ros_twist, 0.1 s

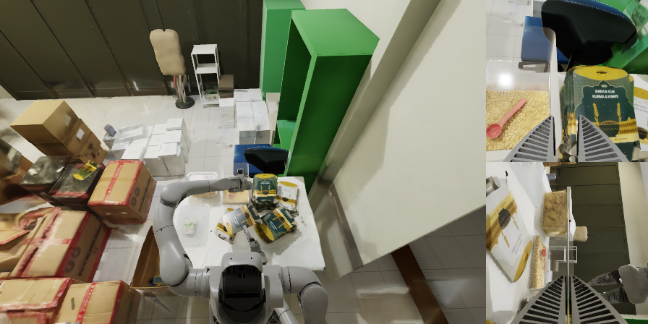R 352 -7 148, 93 36 -9, 9 3 100, 4. L 627 -42 207, 49 -24 -84, -10 -97 23, 32. Camera -113 -15 1388, 63 0 -78, -2 -100 -2

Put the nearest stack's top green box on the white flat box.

right_twist: {linear: {x: 0.013, y: 0.090, z: -0.071}, angular: {x: -0.04, y: 0.04, z: -0.09}}
right_gripper: {position: 0.002}
left_twist: {linear: {x: 0.061, y: 0.052, z: -0.002}, angular: {x: 0.18, y: -0.07, z: -0.22}}
left_gripper: {position: 0.033}
